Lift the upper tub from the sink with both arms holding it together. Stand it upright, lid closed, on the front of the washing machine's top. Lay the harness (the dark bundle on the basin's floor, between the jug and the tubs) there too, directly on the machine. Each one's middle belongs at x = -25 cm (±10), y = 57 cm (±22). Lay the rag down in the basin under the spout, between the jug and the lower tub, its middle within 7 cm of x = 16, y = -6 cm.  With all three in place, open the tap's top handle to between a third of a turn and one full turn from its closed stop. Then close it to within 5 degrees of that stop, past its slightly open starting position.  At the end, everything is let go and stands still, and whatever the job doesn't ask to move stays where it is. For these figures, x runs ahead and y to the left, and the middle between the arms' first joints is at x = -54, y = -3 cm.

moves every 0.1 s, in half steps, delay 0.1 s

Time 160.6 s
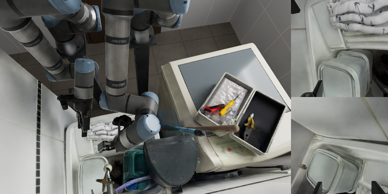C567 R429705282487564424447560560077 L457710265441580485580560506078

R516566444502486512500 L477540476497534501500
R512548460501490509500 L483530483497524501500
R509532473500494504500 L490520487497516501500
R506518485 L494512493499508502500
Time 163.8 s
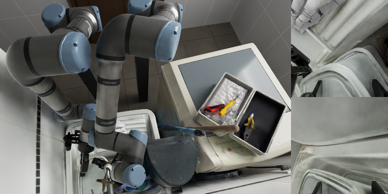C567 R425729244477560423466569564078 L447732252443581513573557462078

R500500500500500500500 L500500500500500500500
R500500500 L500500500
R497500501 L501498498
R496500500
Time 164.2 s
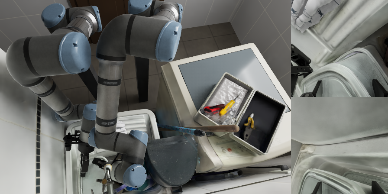C567 R425729244477560423466569564078 L447732252443581513573557462078

R496500500 L510498496
L510498497
L510498497
L507498499
L504498500
hold
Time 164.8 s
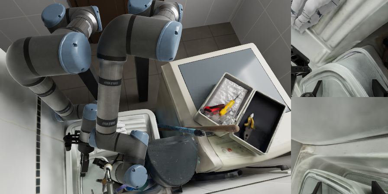C567 R425729244477560423466569564078 L448732251443581513573557462078

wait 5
R504500500 L498498499
R506500500499498497500 L496496500499500502500
R509500499 L493496501
R512500498 L490496503
R512500498499496497500 L488496502500500504500
R512500496 L488498504
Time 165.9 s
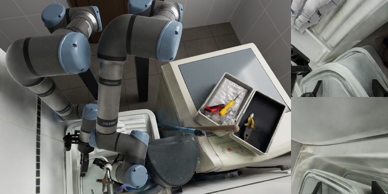C567 R425729244478560423466569564078 L448731251443581513573557462078

R512498496 L490498503
R510498497 L492500503
R510498497 L492500503
R510498497 L492500503
R510498497 L492500503
R510498497 L492502503
R510498497 L494502504
R510498497 L494502504
R510498497 L494502504
R510498497 L494500504
R510498497 L494500504
R510498497 L494500504
R510498497 L494500504
R512498498499496497500 L492500503
R512498496 L490500504
R516486498 L491488505
R518474499 L495476507
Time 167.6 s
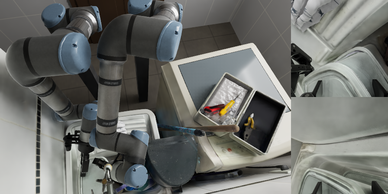C567 R426729244478560423466569563078 L447731251442580513572558462078

R523462503497494497500 L500466511499498502500
R528452505497492497500 L505454515
R534446512495490496500 L509450521497494501500
R535444516494490498500 L511446526496494500500
